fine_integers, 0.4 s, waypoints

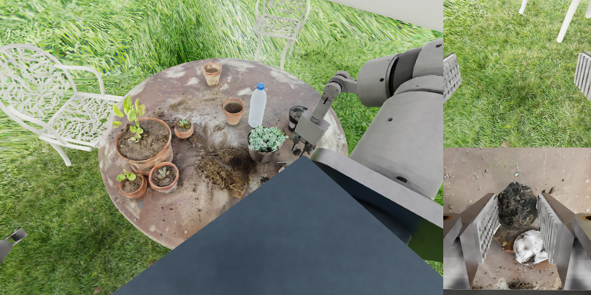R 253 -605 78, 0 0 -100, -100 -6 0, 31. L 602 454 42, 73 2 -68, 2 -100 -1, 81. Base. Head -36 54. Camera 47 -36 817, 45 -35 -82, -59 -81 1
25311,-60488,7825,22834,-21521,46,3073,60182,45365,4225,-28608,-182,-12479,8051,0,0,0,-6205,9503

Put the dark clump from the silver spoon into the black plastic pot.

33809,-72871,12231,23011,-21355,48,3042,60193,45350,4223,-28609,-178,-12467,8051,1,0,-2,-6195,9480
